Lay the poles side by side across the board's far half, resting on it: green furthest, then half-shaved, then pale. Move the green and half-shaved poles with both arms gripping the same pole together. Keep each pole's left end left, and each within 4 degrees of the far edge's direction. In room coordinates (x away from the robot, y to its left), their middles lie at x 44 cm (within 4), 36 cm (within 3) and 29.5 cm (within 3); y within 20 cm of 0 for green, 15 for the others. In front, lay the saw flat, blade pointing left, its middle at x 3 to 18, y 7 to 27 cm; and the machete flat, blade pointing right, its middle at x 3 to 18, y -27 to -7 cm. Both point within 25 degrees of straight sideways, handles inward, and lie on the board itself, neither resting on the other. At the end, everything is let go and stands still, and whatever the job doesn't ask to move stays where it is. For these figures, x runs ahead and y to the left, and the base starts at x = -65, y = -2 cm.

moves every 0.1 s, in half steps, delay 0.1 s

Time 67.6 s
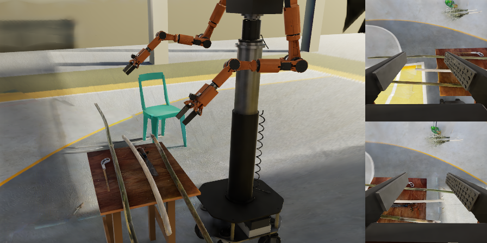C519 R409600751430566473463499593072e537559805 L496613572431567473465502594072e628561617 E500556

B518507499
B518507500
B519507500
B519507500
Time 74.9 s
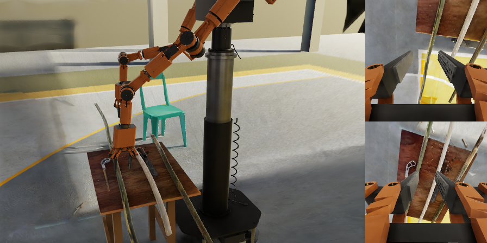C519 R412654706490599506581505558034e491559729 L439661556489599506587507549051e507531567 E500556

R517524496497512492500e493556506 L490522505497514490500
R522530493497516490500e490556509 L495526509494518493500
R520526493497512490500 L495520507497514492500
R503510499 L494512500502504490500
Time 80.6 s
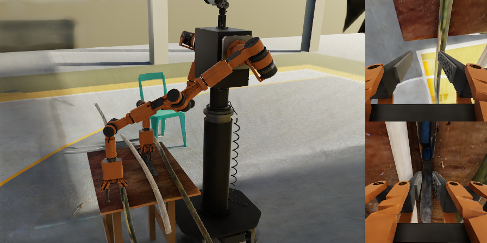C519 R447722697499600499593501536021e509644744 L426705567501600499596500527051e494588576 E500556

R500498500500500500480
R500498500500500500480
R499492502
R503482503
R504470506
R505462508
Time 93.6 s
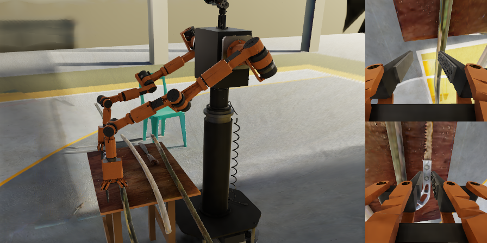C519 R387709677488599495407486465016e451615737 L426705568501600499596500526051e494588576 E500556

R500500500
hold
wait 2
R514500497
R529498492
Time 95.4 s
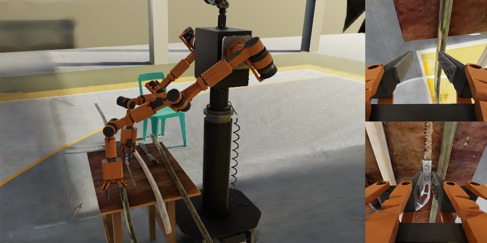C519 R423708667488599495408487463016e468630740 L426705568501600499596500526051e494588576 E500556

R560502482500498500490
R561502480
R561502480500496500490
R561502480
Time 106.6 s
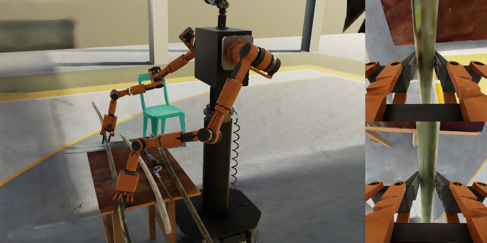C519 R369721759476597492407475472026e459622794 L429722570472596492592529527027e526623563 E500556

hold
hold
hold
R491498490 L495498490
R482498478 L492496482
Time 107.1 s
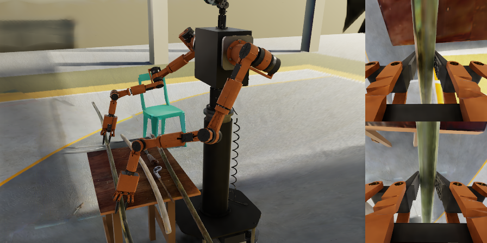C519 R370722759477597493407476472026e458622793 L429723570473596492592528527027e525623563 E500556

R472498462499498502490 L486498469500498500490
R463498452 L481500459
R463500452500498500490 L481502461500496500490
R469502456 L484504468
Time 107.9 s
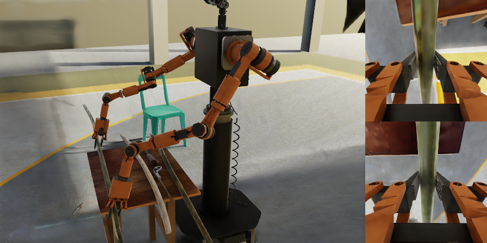C519 R359723746477597492408476470026e448618776 L424724558473596491591529529027e519617562 E500556

R492510486 L495510490
R490506488 L494508493
R493504491 L496506494
R495504492 L498504495500498500490
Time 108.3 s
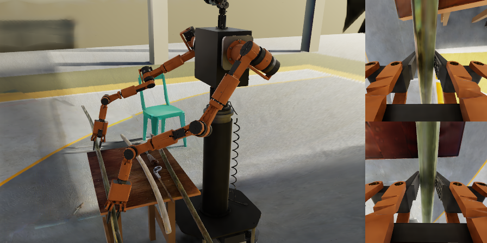C519 R357725744477597492408476470026e446616770 L423726556473596491591529530027e517616564 E500556

R495506492 L498506495
R493504491 L496506494
R494502493 L497502497
R497502497500500500523 L498502499500500500523
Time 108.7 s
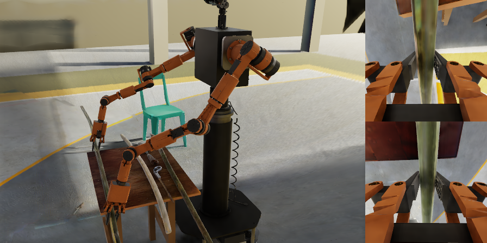C519 R356726743477597492408476469026e445615767 L422727556472596491591529530027e515614565 E500556

R499502497500500500523 L500502500500500500523
R498500499499500502521 L499500502500500500521
R500500500500500500506 L500500500500500500506
hold
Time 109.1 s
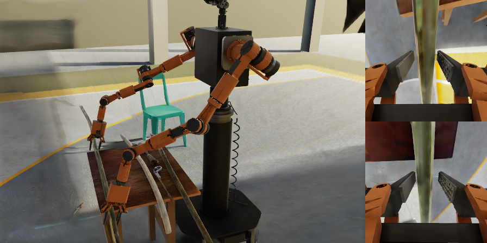C519 R354725742476597492408474470047e444614766 L421727556473596491591529530047e514614565 E500556

hold
hold
hold
R506480502500500500505 L506484502500500500505
R512460502500498500505 L511466504500500500505
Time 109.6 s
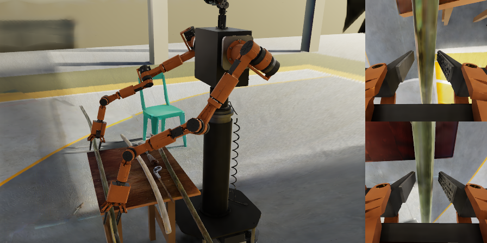C519 R355724741476597491408474470048e445615768 L421726556472596491591529530048e515614564 E500556

R521438508 L520446503
R533422510 L525430503
R548450508501500498500 L533442504499500497500
R560482499 L539454504
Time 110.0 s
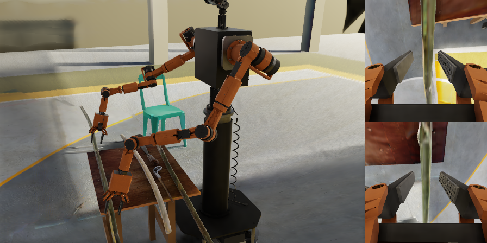C519 R360711741476597491408474469051e450618781 L425713557472596491591529530051e523618556 E500556

R566496495501500496500 L550478504501500496500
R569500494 L556494504
R567502493501500496500 L558500505501500496500
R567502491 L561502504
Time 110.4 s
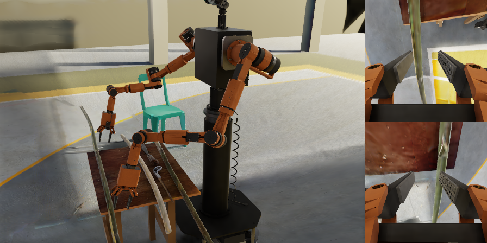C519 R375710740478597492408477469051e457623789 L435709558474596492591527530051e532622550 E500556

R566500491501500498500 L560500506501502496500
R565500492501500496500 L560500506
R567502493 L561502504501500496500
R567500491501500496500e534518511 L560502506502500494500
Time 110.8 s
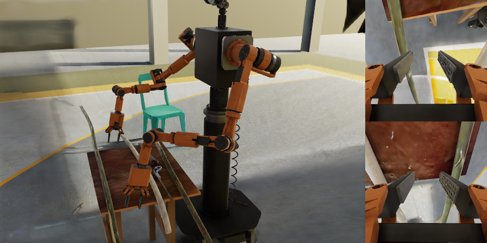C519 R389710738480598492407479469051e464626794 L448709559476597493592525530051e542625546 E500556

R567502491e532518506 L561502504
R566502491501502496500 L560502506501500496500
R565502492502502494500 L561502504500500494500
R566500491 L560502506500500494500
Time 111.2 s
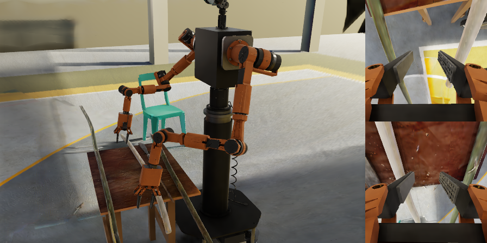C519 R403710737483598494406482470051e471629797 L461709560480598494593521530051e552627543 E500556

R567500491501500496500 L560502506502500494500
R567500491 L560500506
R566502491501500496500 L561500504501502496500
R566502491502500494500 L561502504502502494500
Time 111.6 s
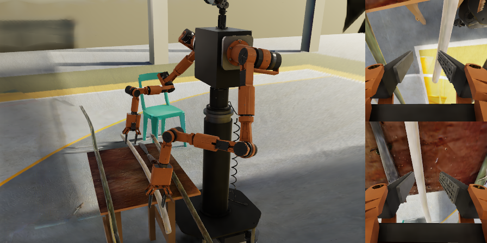C519 R418710734485599495406484470051e477632800 L474709562483598495594518530051e560628540 E500556

R566500491 L560502506
R566500491501500496500 L560502506500500496500
R568502489 L562502506500500494500
R566502489501500496500 L558500505
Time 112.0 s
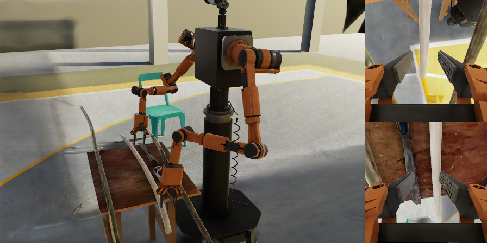C519 R432710733488599496405487470051e483634801 L486709563486599496594514530051e569628537 E500556

R567502491 L561500504501500496500
R566500491501500496500 L561500504502500494500
R567500491 L560500506
R564500490 L557502507501502496500
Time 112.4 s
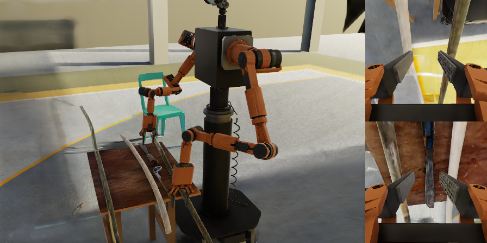C519 R446710730490599497405490470051e489636801 L499709564489599497595511530051e578628535 E500556

R538500495 L537504503
R529498496501500498500 L527496502
R536494494 L532490501
R534494494 L532492501
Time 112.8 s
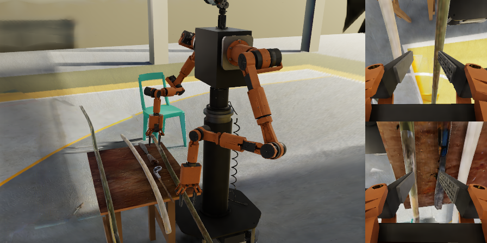C519 R456710729491600497405491470051e493637801 L507709565491600498595509529051e584627533 E500556

R525496497501500498500 L523496502
R518494496 L518494503501500498500
R514492497 L515492501e499488485
R513492499 L511492500e499486485
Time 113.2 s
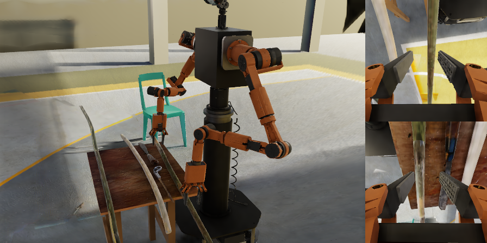C519 R461708728492600497405492470051e495638801 L512707565491600498595509530051e588625532 E500556

R511492500 L510492497
R509494499 L508494501
R507496498 L508496501
R507494498 L506496500
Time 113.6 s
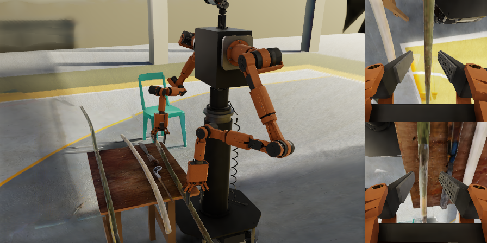C519 R463707728492600498405492470051e496638801 L515706565492600498595508530051e588622528 E500556

R509494499 L507494498e471458457
R505496498 L503494497
L501496498
hold
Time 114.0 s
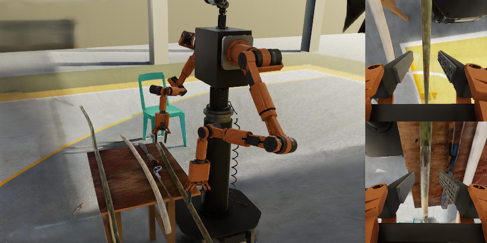C519 R465706728492600498405492470051e496638801 L516706565492600497595508530051e584614521 E500556

hold
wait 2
R501512503501502498500 L498516499
R504524501 L498532499501500498500
R504538501 L498548499e513534533
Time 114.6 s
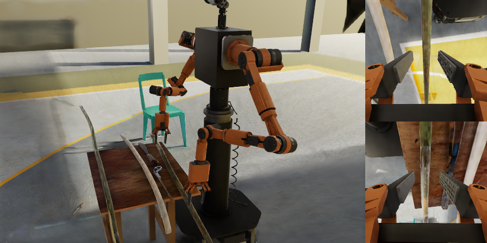C519 R465707728492600498405492471051e497638801 L516708564492600497595508530051e584615521 E500556

R502546501499502497500 L498558499e518542543
R500546500 L497560501
R498544499 L497558503
R498532499 L497542501
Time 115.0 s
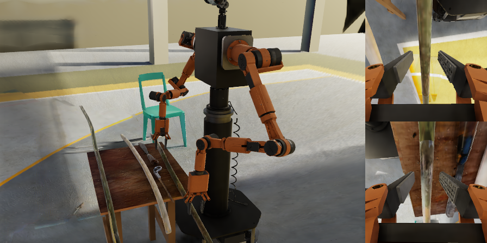C519 R465717728494600497404493472051e499638801 L515720564493600498595507530051e586621527 E500556

R498522499 L500528500e507520526
R498514499 L500516500e510520525
R500508500 L501510503
R500502500500500500460 L500504500500500500460
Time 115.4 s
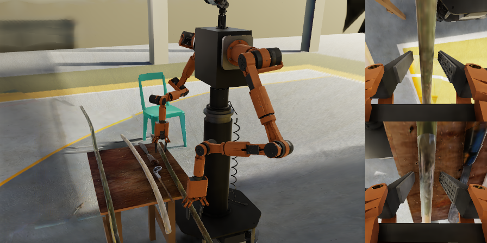C519 R464721728494600497404493472051e500639801 L514725564493600498595508530051e587624531 E500556

R500500500500500500460 L500500500498500499460
R500500500500498500460 L500500500498500499461
R500500500500498500476 L500500500500500500477
R501500498500500500476 L500500500500500500477
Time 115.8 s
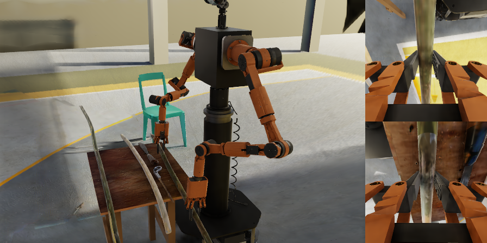C519 R464722728494600497404493472025e500639801 L514726564493600497595508530024e587625532 E500556

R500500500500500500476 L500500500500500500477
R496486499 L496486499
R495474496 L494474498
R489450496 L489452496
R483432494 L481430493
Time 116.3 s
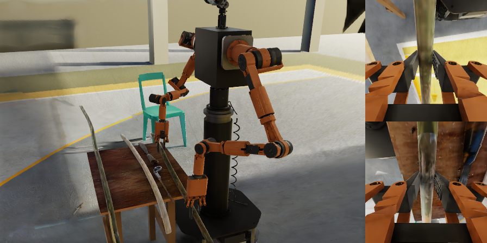C519 R465718728494600498404494473025e499639800 L514722564494600497595507529024e586624531 E500556

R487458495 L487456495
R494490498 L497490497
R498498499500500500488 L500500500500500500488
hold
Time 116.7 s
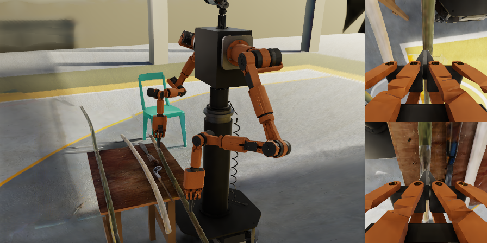C519 R461710726493600497404493472000e496638799 L511714563492600497595508530000e584622528 E500556

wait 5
R500500500500500500540 L500500500500500500540
R500500500500500500540 L500500500500500500540
R500500500500500500540 L500500500500500500540
R500500500500500500525 L500500500500500500525
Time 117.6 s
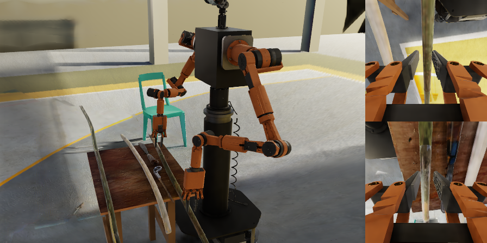C519 R462710726494600497404493472034e496638799 L511715563492600497595508530034e584622528 E500556

R500500500500500500512 L500500500500500500512
R500500500500500500505 L500498500500500500505
hold
hold
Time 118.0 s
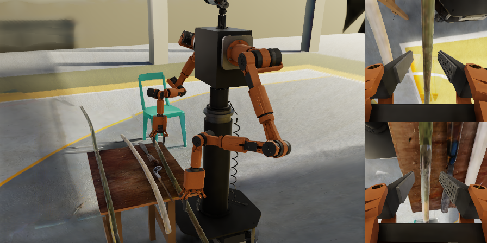C519 R462710726494600497404493472051e496638799 L511715563492600497595508530051e584622529 E500556

hold
R502512501 L502514501
R504526500 L504528501
R502536501501498503500 L502536501
R500542500 L500542500
R500532500 L499532502
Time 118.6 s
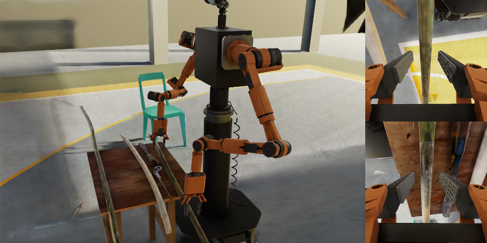C519 R462717727493600498404492472051e497639799 L512721562493600497595508530051e585623530 E500556

R498522499 L499522502
R498512499 L498514499
R500508500 L498508499
R500504500500500500460 L498502499502502501460e508504507
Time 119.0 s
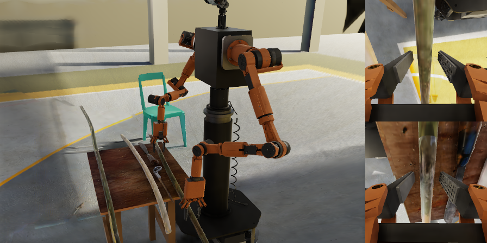C519 R462721726493600498404492472051e498639799 L512726563493600497595508530051e585625532 E500556

R500500500500500500460 L500500500502502501460e509504505
R498500499500500500460 L502500501500498500461
R500500500500500500476 L500498500500500500477
R501498498500500500476 L500498500500500500477
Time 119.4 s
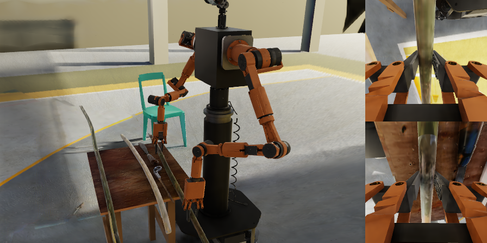C519 R462722726493600498404492472025e498639799 L511726562493600497595508529024e586625532 E500556

R500498500500500500476 L500500500500500500477
R498486499 L498488499
R494474498 L496474499
R491450496 L493450497
R489432496 L487430495
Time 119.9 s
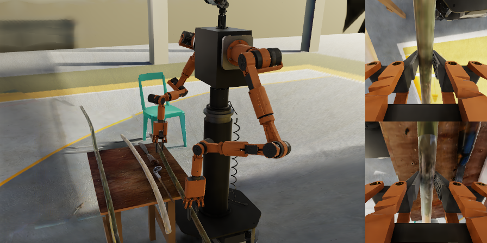C519 R462718727493600498404493472025e498639799 L512722562494600497595507529024e585625531 E500556

R493458497 L491458496
R498490499 L498490499
hold
hold
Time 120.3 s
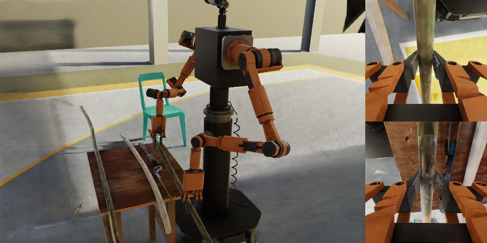C519 R460711726493600498404493472025e494638798 L510715562493600497595507529024e584623529 E500556

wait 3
R487494500 L489494500
R476488502 L480488503
R460482504 L464482506
R447480506 L453480506499498502490
R440484505500498500490 L445484509
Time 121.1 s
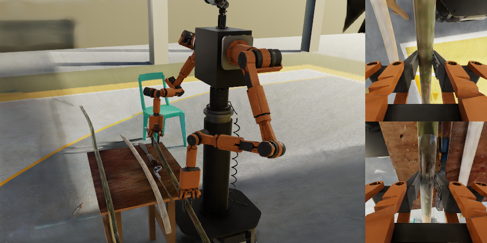C519 R456709727494600498404493472025e492638797 L507713562494600497595507529024e580623530 E500556

R438490506 L443490509
R436494506 L441494510
R436498506500498500490 L443496509500498500490
R438498506 L443498509
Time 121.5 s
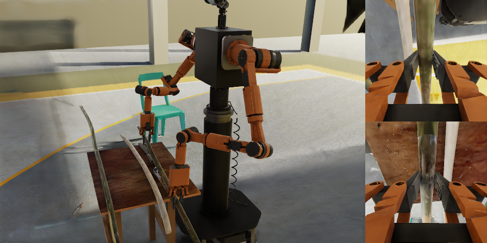C519 R441707728493600498405493471025e483635796 L494711564493600497595507531024e569625533 E500556

R436498506 L441498510
R436498506 L441498510
R437498504500498500490 L443498510e452508531
R437498504 L443498509500498500490e453506534
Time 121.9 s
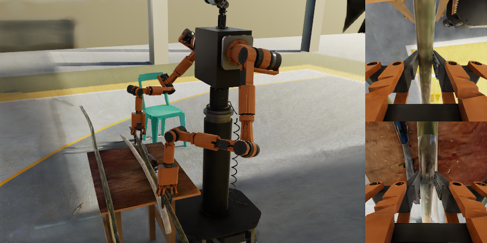C519 R427707729494600498405493470025e476633794 L481711566494600497595507532024e557626538 E500556

R436498506 L443498510
R435500508500498500490 L443498510
R436500506 L443498509
R437498504 L443498510500498500490
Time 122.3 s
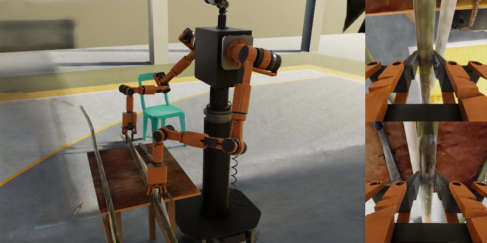C519 R413707731494600498405493469025e468630791 L469711568494600497594507533024e547626544 E500556

R438498506 L443498509
R437496504 L441496508
R437498504499498502490 L443498509
R437498504 L443498510
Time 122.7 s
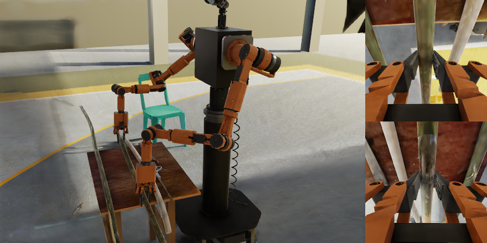C519 R400707732494600498405493468025e461626786 L457711570494600497594507534024e536624550 E500556

R436498506 L443498509
R438506506 L443506509500498500490
R440514505 L445514509
R454528502500498500490 L460528509
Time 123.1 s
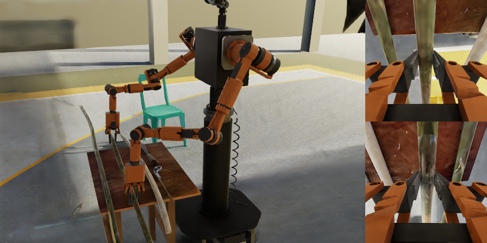C519 R386708734493600498406493468025e455623781 L445712572493600496594508534024e525620557 E500556

R472534500 L474534505
R480530501 L484530503
R489516500 L490514503
R494514500 L496514500
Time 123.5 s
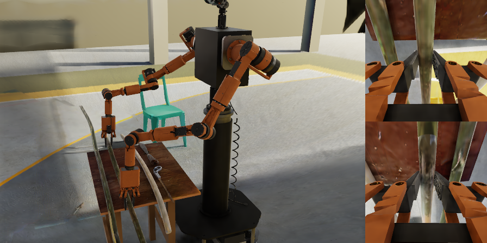C519 R381715734494600498406493467025e452621776 L440719573494600497594507535024e519617562 E500556

R494518500 L496518500
R496518499 L495516502
R496514499 L496514500
R496510500 L497512501
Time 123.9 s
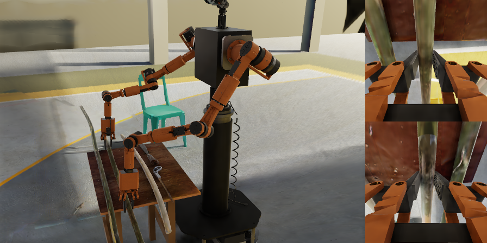C519 R380718734494600498406493467025e451621774 L439722573494600497594507535024e517617565 E500556

R496508500 L497510501
R496508499 L498508499
R496508499 L498508499
R496506500 L497506501
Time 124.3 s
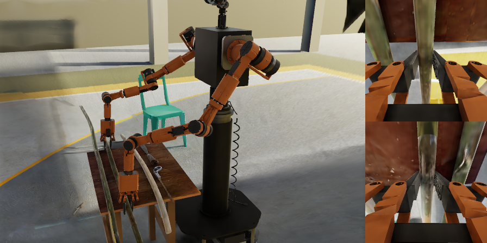C519 R379720734494600498406493467025e451620772 L438724573494600497593507535024e516616566 E500556

R498504499500500500524 L497504501500500500526
R500502500500500500524 L500502500500500500526
R500500500500500500522 L500500500500500500523
R500500500500500500506 L500500500500500500506
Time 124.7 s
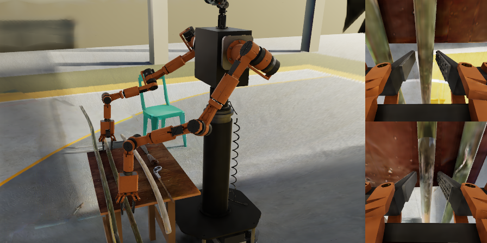C519 R378721734493600497406493466045e451620772 L438725573493600497594507535045e515616567 E500556

hold
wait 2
R502482501500500500505 L502480501500500500505
R502462501500500500505 L504462501500500500505
R515452510 L507444498
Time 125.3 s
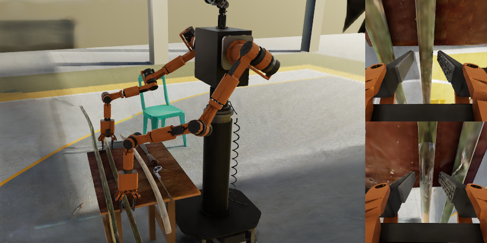C519 R379719733493600497406493465049e451621773 L437722575492600497594508534050e516616566 E500556

R525446524 L508428501
R537468538500498500500 L531448509
R546494547 L549472516500502500500
R546502547501496498500 L559490520500506500500
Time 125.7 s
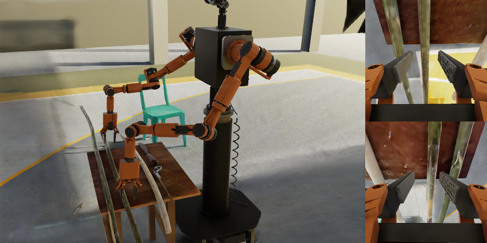C519 R384710738493600497407492465051e454622783 L441709576492600498594509534051e522618560 E500556

R549504546 L561500519
R547502546500496500500 L563504520500502500500
R546502547 L564502522500504500500
R546500547500498500500 L565502520
